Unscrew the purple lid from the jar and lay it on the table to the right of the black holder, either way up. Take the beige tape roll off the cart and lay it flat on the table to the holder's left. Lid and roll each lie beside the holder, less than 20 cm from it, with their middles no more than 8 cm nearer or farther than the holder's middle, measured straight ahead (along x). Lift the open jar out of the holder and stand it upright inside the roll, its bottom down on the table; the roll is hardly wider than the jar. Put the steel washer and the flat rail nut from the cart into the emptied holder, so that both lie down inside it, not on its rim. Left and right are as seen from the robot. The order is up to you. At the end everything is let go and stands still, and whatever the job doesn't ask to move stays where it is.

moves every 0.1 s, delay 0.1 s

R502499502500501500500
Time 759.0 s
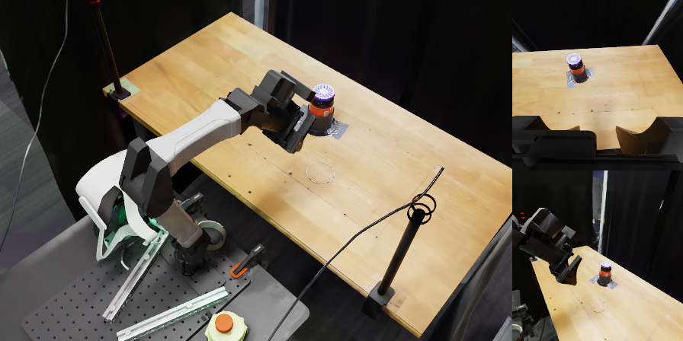C551 R522732460550571550569502428072

R509498508499504499500
R518496519498508498500
R528498531497513497500
R536504543496518497500
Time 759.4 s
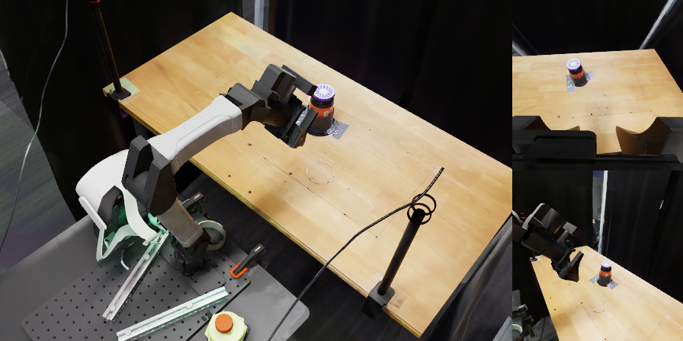C551 R527728467555569547566499425072

R540509551497523495500
R542510558498527492500
R539512565501530489500
R535515569503531486500
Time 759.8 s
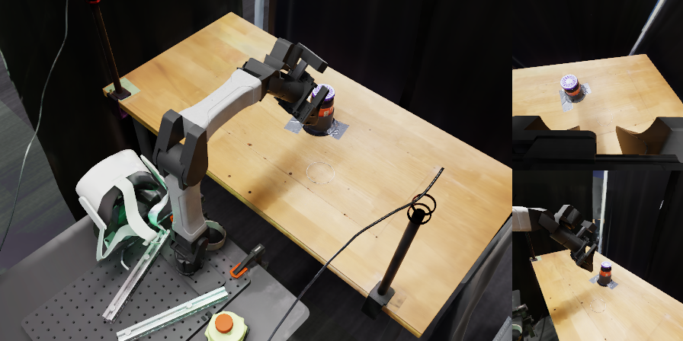C551 R538730489568565534550493414072

R527520569505532484500
R519525566506531483500
R511528560508529482500
R504528551508526482500
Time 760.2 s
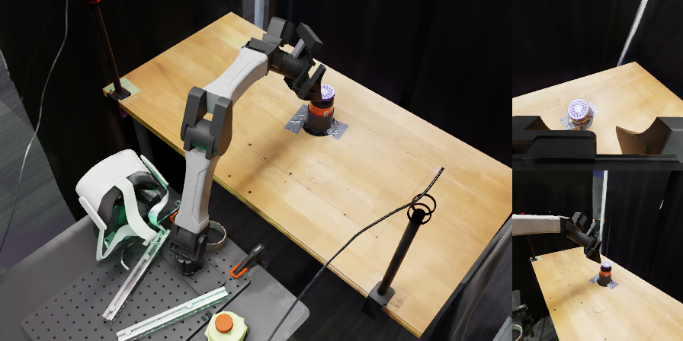C551 R541735511582553521530492405072

R500527540508522484500
R499522530507518486500
R501517517506514489500
R503512507504510493500
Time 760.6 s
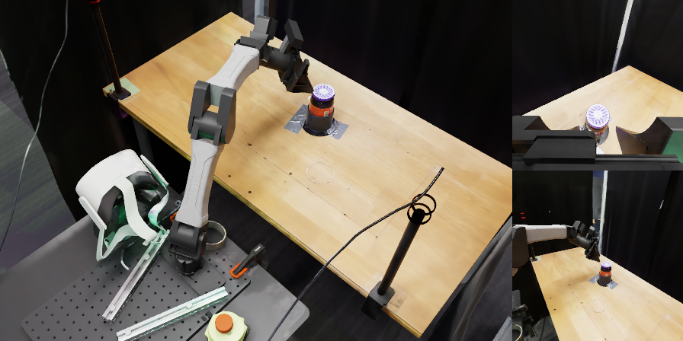C551 R539741524591540512514496401072

R504510501502507496500
R504510500500505498500
R503513501499504499500
R502516501498503499500
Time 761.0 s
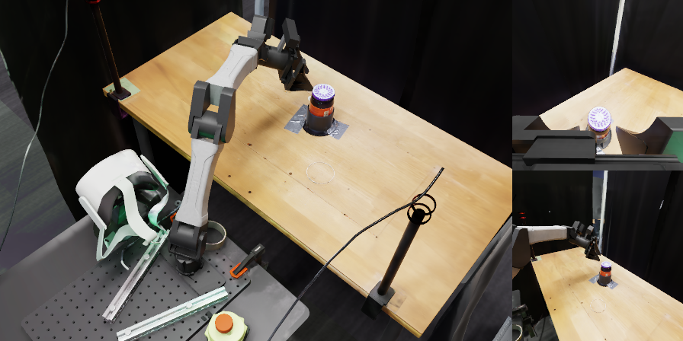C551 R540738524593536509510500401072

R502520500497503500500
R501521500496502501500
R500515500497501501500
R499506499
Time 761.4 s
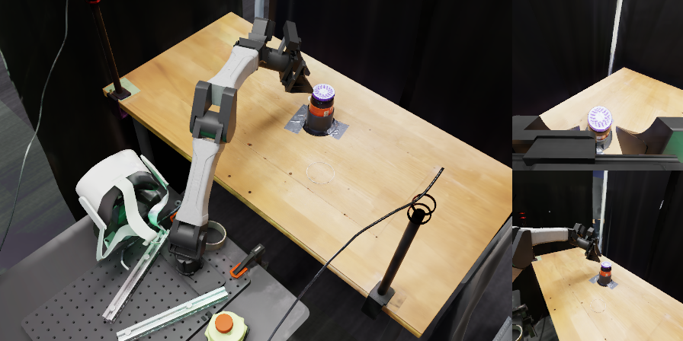C551 R540744524593536506508497400072

R499497498
R499496498
R499496498
R499496498
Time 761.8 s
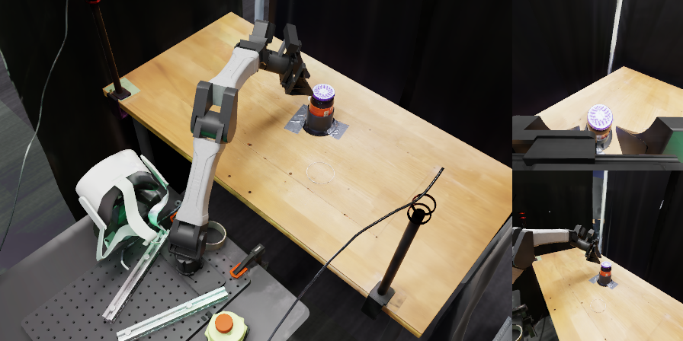C551 R541744524593536506507497400072

R499496498
R499496498
R498496498
R499496498
R499497498
R499496499
R509502498
R517506497
R522509498
R524512499
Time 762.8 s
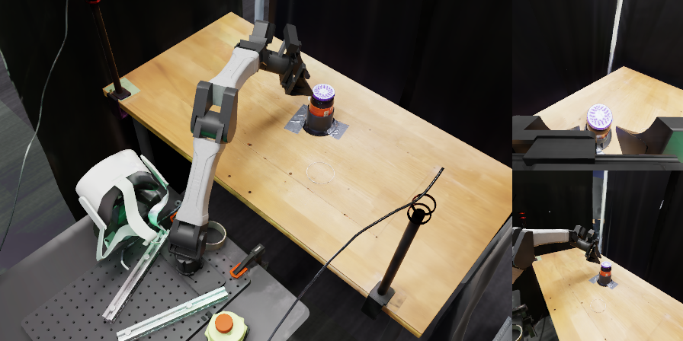C551 R541745524593536505507496400072

R523511500
R521512502
R518513505
R516513507501497501500
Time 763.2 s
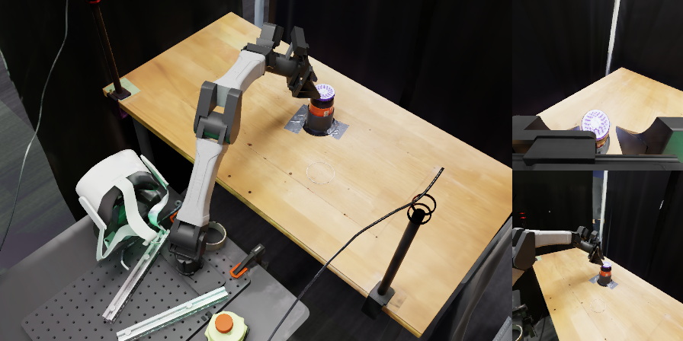C551 R546745522594535504506497400072

R516515507501497501500
R517517507
R518518507
R516519507
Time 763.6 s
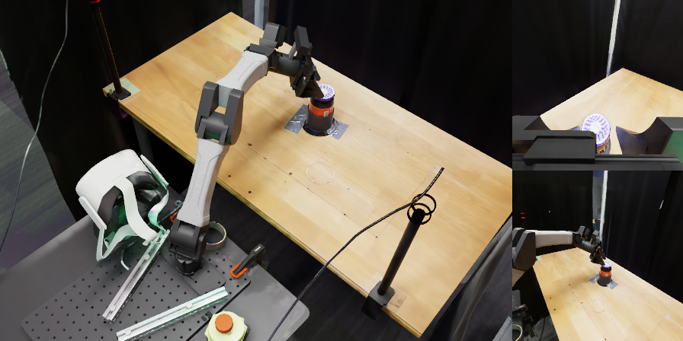C551 R549744522594535505506498400072

R513520507
R511520508
R510520508
R509521508
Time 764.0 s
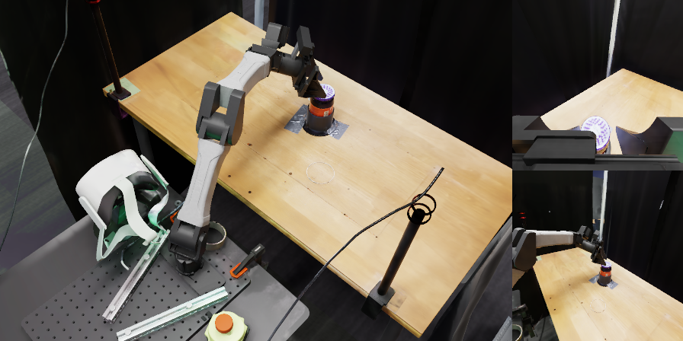C551 R550744522594535505507498400072

R509521508
R508519506
R506513504
R503503502
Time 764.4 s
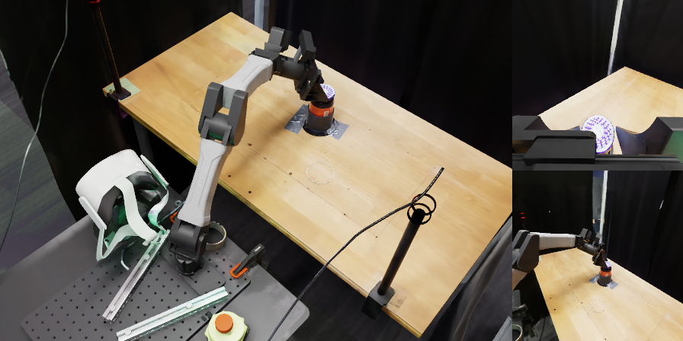C551 R552750523593537506508496400072

R501497502
R499496501
R499497500
R499497499
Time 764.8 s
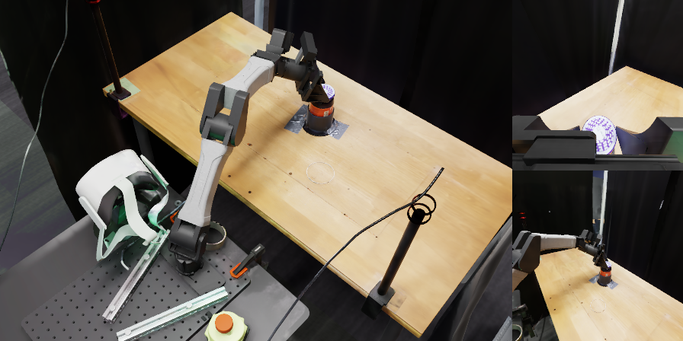C551 R552750524593536507509498400072

R499497499
R499498499
R499497499
R499498499
R499498499
R499498499
R499498499
R499498499
R499498499
R499498499500500500460
R499498499500500500460
R499498500500500500460
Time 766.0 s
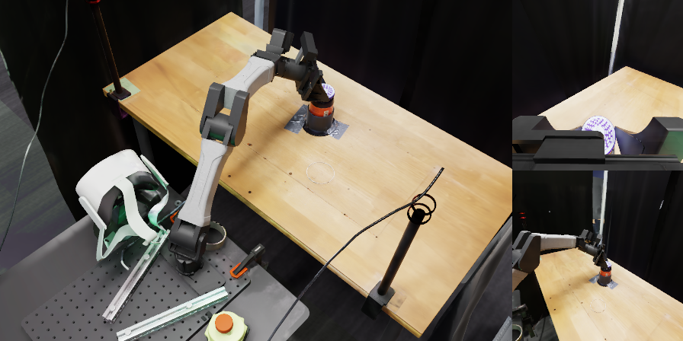C551 R552750524593536507508497400063

R499498499500500500460
R499498500500500500460
R499499500500492500490
R499498501500484500490
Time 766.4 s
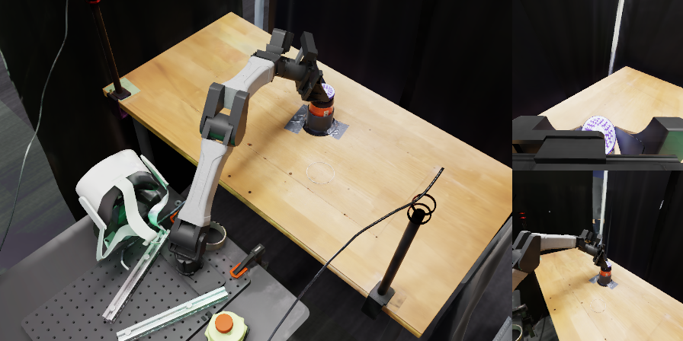C551 R552750524593536509511498401063

R499498502499476500490
R501499505499472500490
R500499506497469500490
R499499506497468499490
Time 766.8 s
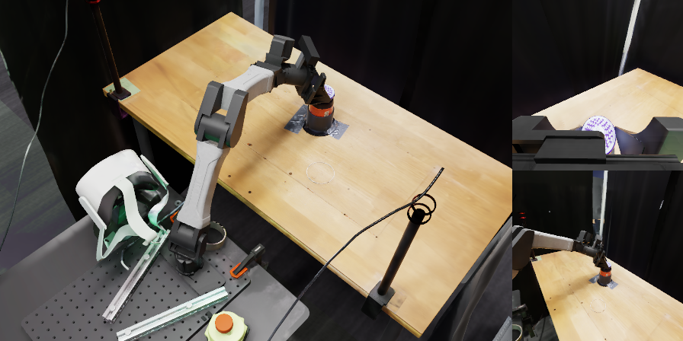C551 R552750523588536532534500406063

R498499506497468499490
R498499506498468499490
R498499505498468499490
R498499504499468499490
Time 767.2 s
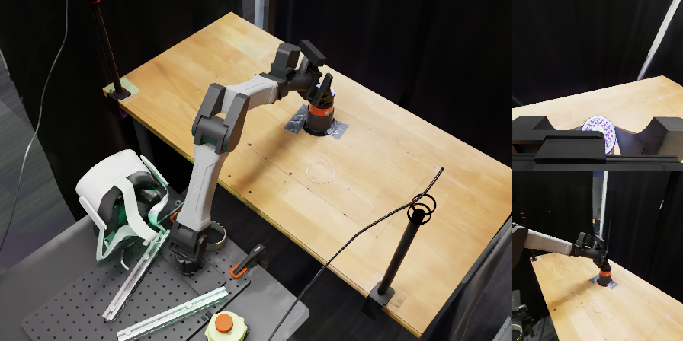C551 R551750524575537555559499420063

R498499504499468499490
R497499504499468499490
R496499503500468499490
R495500503500468499490
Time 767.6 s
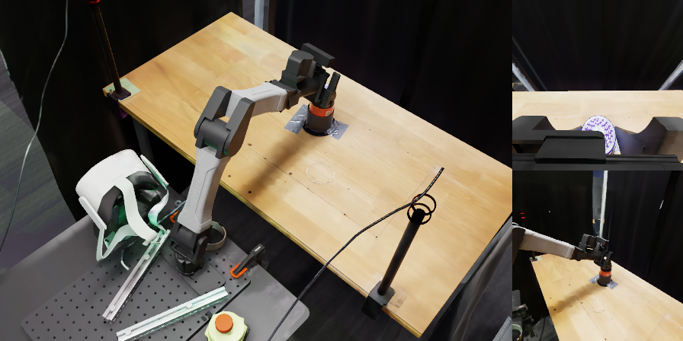C551 R551750525558538572578500437063

R495500502500468499490
R495500502500469499490
R495500502500468499490
R496499503500468499490
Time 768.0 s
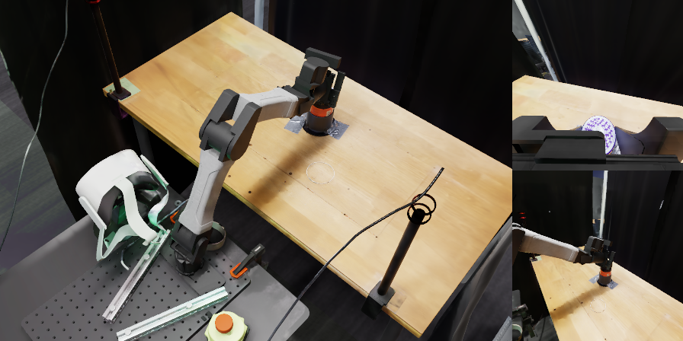C551 R550750524535538586592501462063

R497499504500468499490
R497499503501468500490
R496499502501468500490
R496499502501468500490
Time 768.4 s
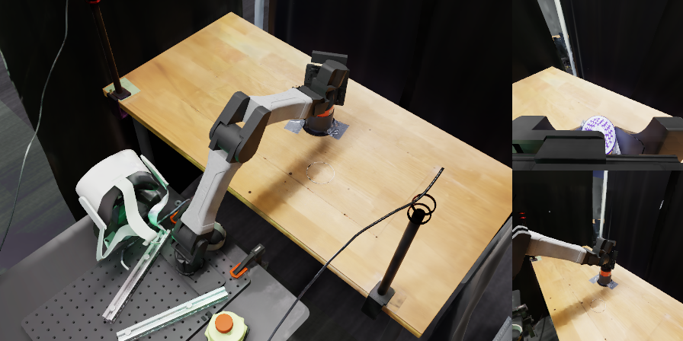C551 R550750524509538592599503490063

R495499501502468499490
R495499501502468499490
R495483499502476499490
R495467499502484499490
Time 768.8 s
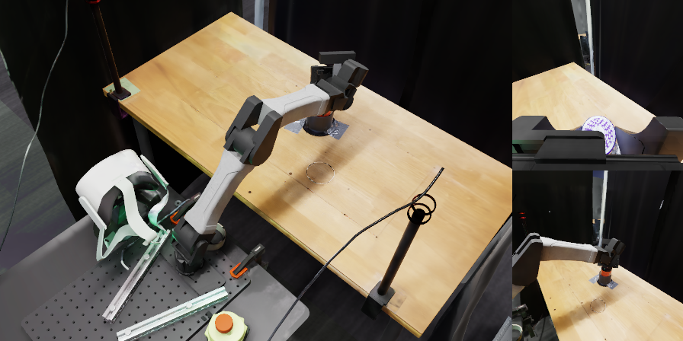C551 R550749525483539591599505517063

R495468498503491499490
R497470499505494498490
R497477499505495499490
R498480499505496499490
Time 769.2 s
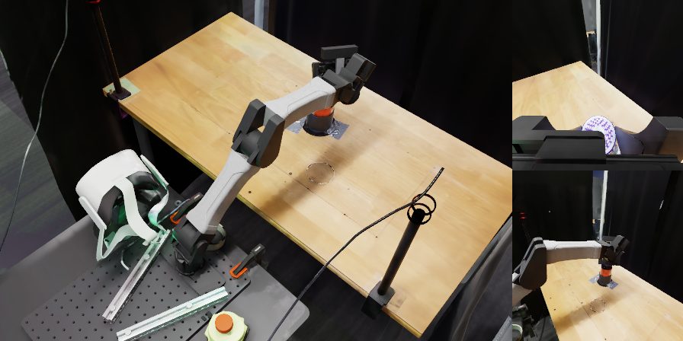C551 R550747525479541589598504521063

R498479500505496500490
R498479500506496500490
R499481500506497500490
R499487501504497500490
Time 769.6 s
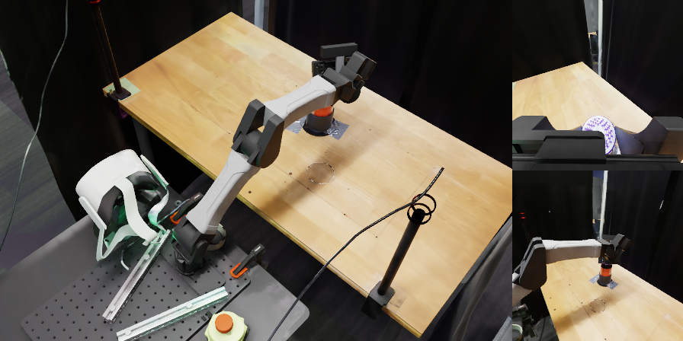C551 R550744524477539589597504523063

R499490502503498499490
R499491503
R499497503
hold
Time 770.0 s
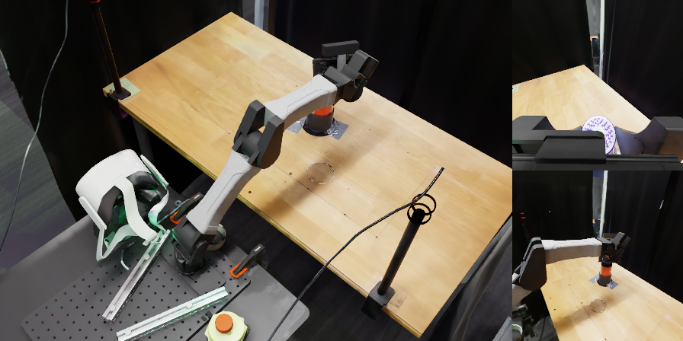C551 R549741524476537590597503525063

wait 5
R511501490501506500490
R521502479501511500490
R527503471500515500490
R534494464501519498490
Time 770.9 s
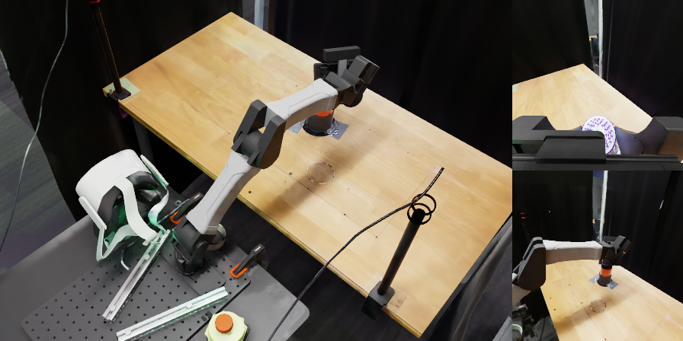C551 R550746523476535590597504524063

R544492454499524498490
R550495449498527499490
R557505443496531501490
R556505443495530501490
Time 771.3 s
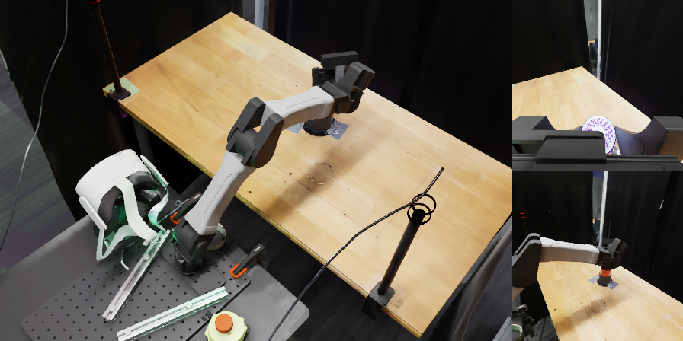C551 R549746522481530594598500520063

R555505444493528502490
R554505444492527504490
R554505444491527504490
R554505444491526503490
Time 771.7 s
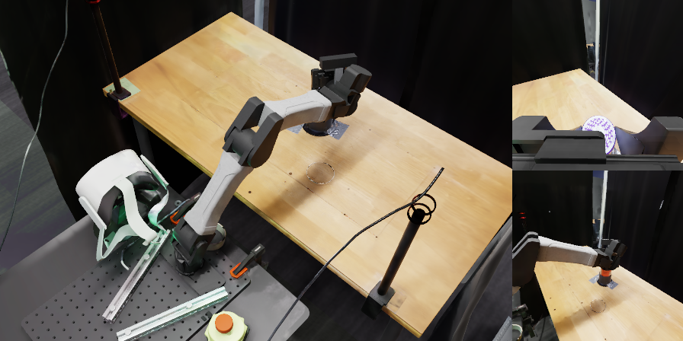C551 R550746522482529594598500519063

R554505444491526502490
R554505444491526502490
R554505444491526502490
R554505444491526502490
R554505444491526502490
R554505444491526502490
R554505444491526502490
R554505444491526502490
R500500500500500500490
hold
R505500497
R506500496
R506505500494499500490
R504510504489495500490
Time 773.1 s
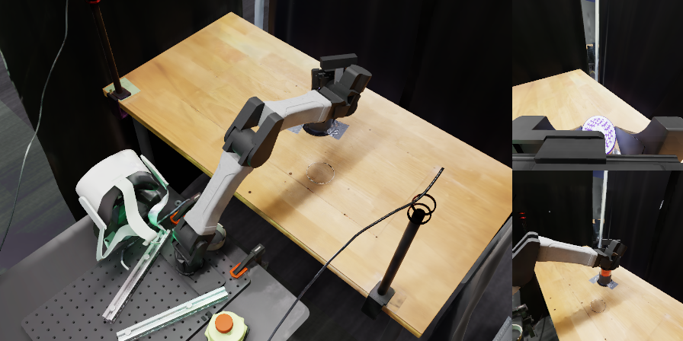C551 R550746523481530593598502520063

R504515503490496500490
R501521499493498499490
R501521496495500498490
R502519497496501499490
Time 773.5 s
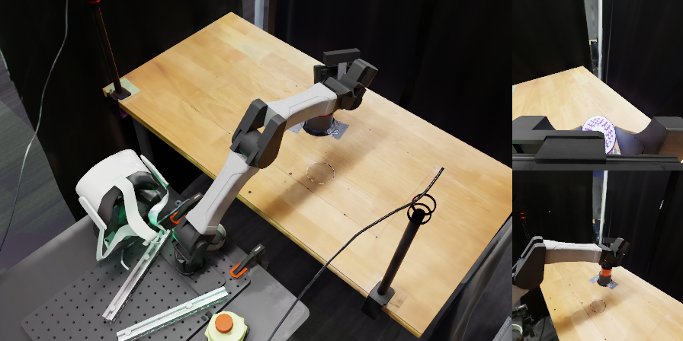C551 R550746524477533591597503523063

R503519497496501499490
R503518497496502499490
R503518497496502499514
R503518497496502499511
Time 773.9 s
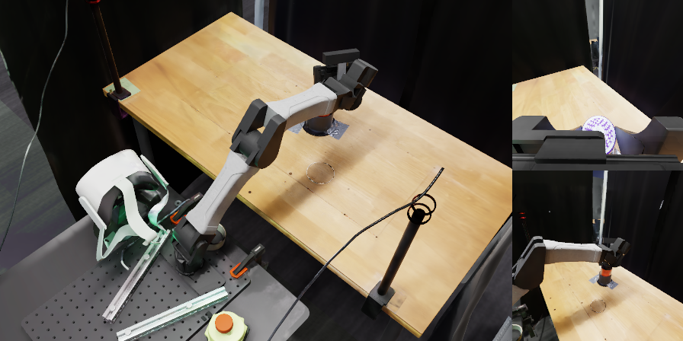C551 R550746524477533591597502524063

R503517497496502499511
R502517497496502500500
R502517497495502502500
R502517497495503502500
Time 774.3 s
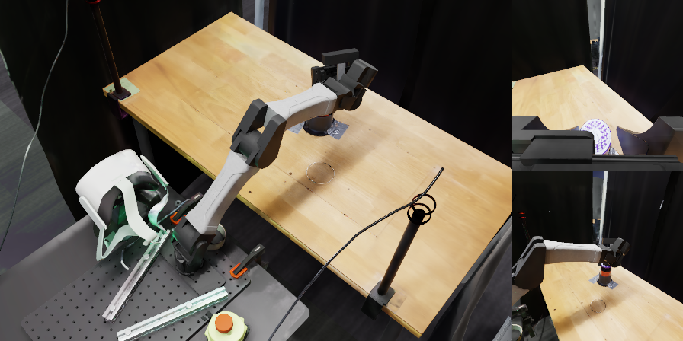C551 R550746524477534591597500525074

R501515497496503502500
R502509497496510503500
R502501497497518503500
R503498497496525503500
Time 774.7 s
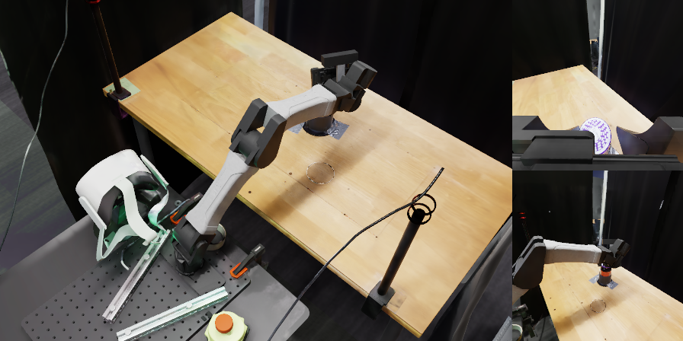C551 R550747523483534593598500518074

R507496498496530502500
R509495500498531502500
R509495501499531502500
R508495502500531502500
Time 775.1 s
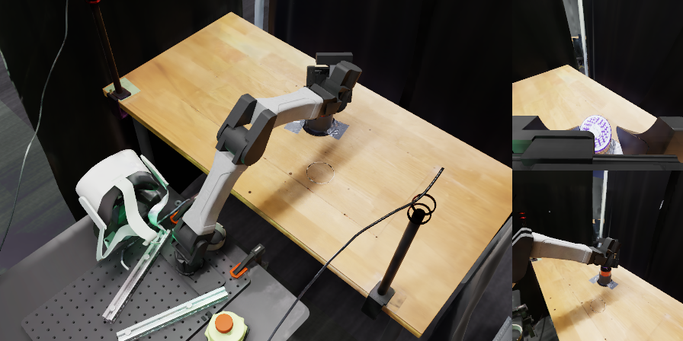C551 R551747523507536593600500492074

R506496501500531502500
R506496500500532502500
R506496499500532502500
R507496497500532502500
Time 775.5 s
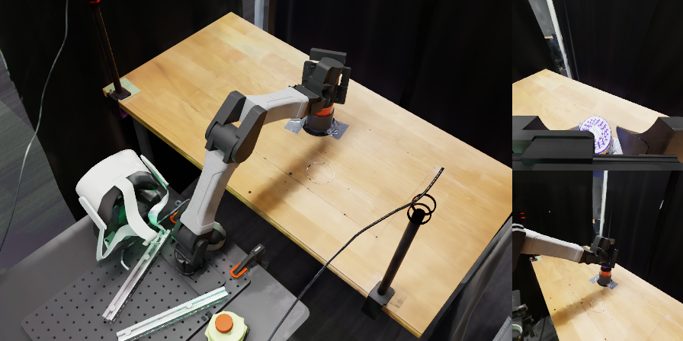C551 R551747524529537588595499469074

R506497495501532502500
R506494493502532502500
R508484494504532500500
R509475496506532498500
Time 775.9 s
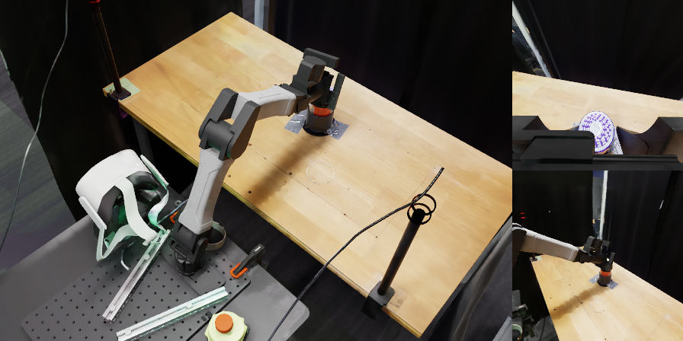C551 R551753523554543573581497442074

R509474496507532497500
R509474496507532497500
R510474497507532498500
R511476497507532498500
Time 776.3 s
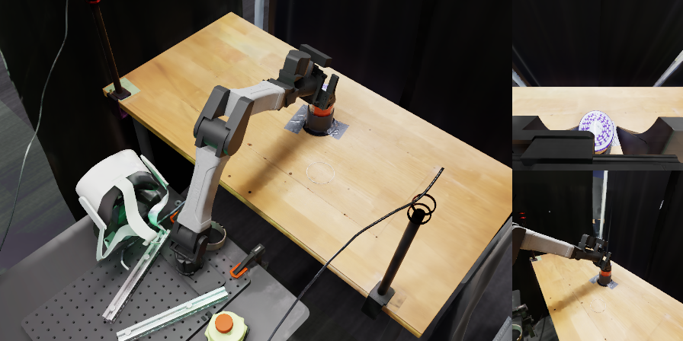C551 R551750523571540558565495424074

R509484497505532499500
R506498494502531501500
R503507492500531503500
R501511491500531503500
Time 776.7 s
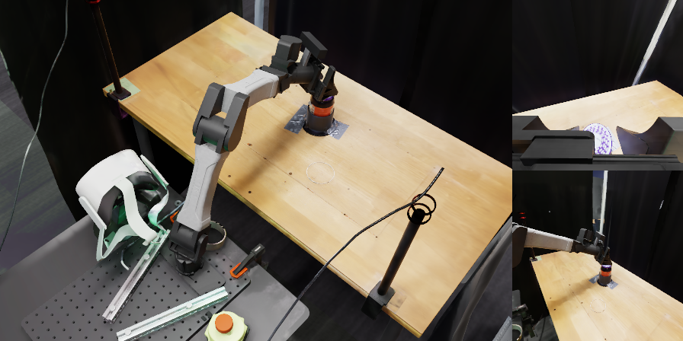C551 R554746524587535535538496408074

R501509490500531503500
R500509490501529502500
R499510489500527502500
R498510488500523502500
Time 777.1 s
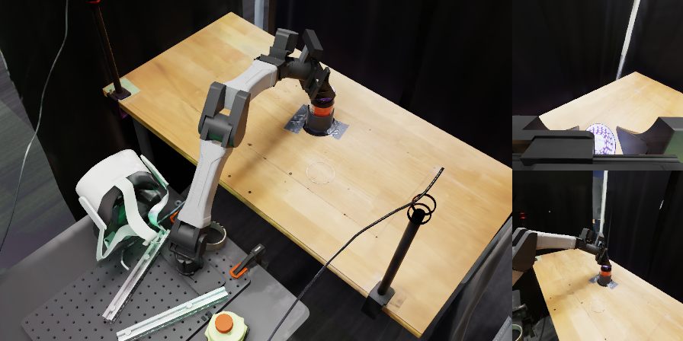C551 R555747525593534514516498401074

R497509489499516502500
R495507490499509502500
R495503492499505501500
R496500497500503501500
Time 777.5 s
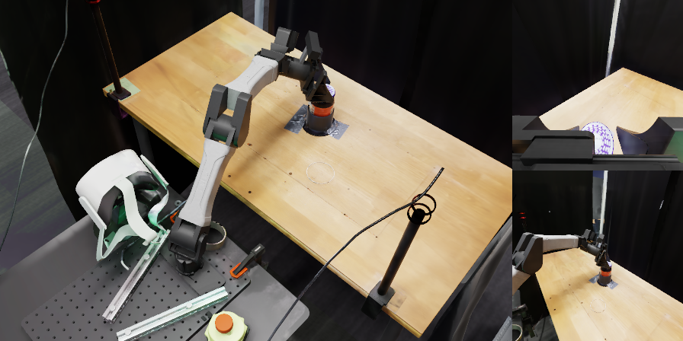C551 R555749523594535503504497400074

R496500498
R497500498
R498500499
hold
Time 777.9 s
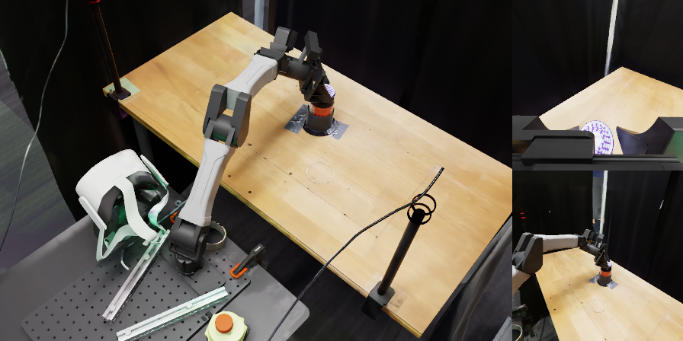C551 R555749522593536501503497400074

hold
hold
hold
hold
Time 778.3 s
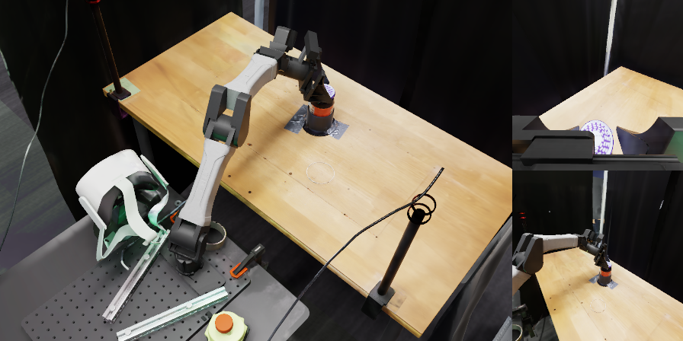C551 R554749522593536501502496400074

R499501501
R498503503
R498503503
R498503503
R498502503
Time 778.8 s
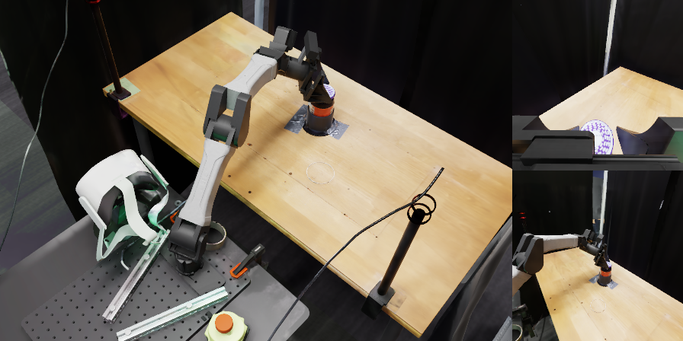C551 R554750522593535500501496400074

R499501503
R499501503501499500460
R499501503501499500460
R500501501500499500460
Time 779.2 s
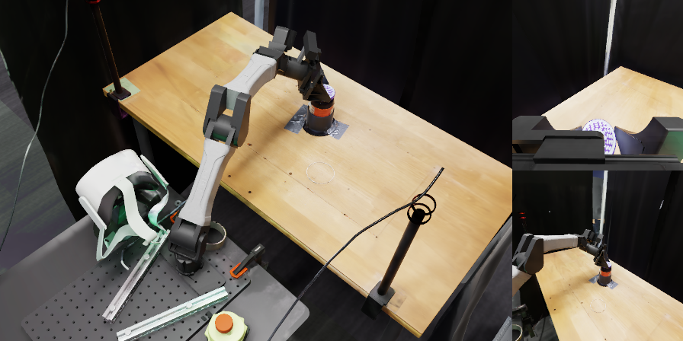C551 R554749523594535500502497400063

R501501499500500500460
R501501500500500500460
R502505498
R503508497
R502508498500491500490
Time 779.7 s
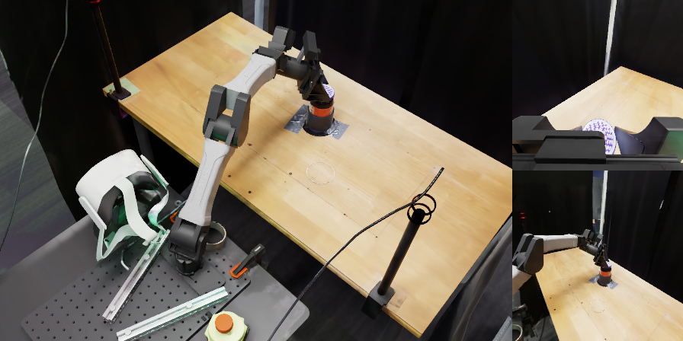C551 R554749523594534501502497400063

R500508500500482501490
R499508502499474503490
R501509503497470503490
R501510503495468503490
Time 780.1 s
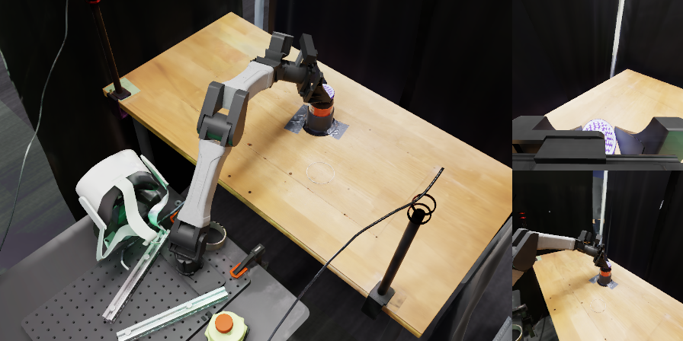C551 R553749523593532520520501402063

R500510503495467503490
R499510502495466503490
R498510502495466503490
R496510501495466502490
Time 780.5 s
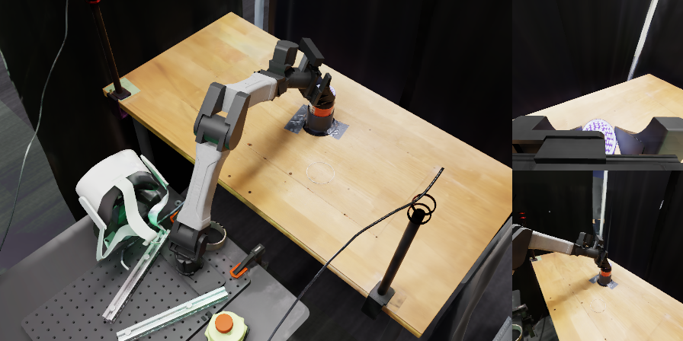C551 R554749524584533542545501411063

R495510500495467502490
R496511498495467502490
R496510497496467502490
R495511496496467502490
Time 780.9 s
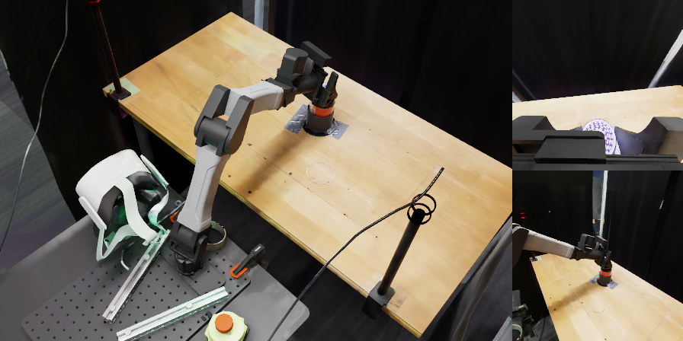C551 R553749526565534568572500431063

R495511494496468502490
R495511494497468502490
R495511492497469502490
R496511492497469501490
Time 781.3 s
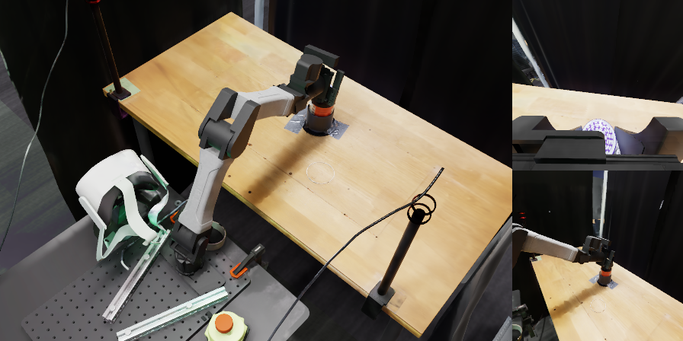C551 R552749526545534582588501452063

R496511493496469501490
R497510494496469501490
R497510494496469501490
R497510492496470501490
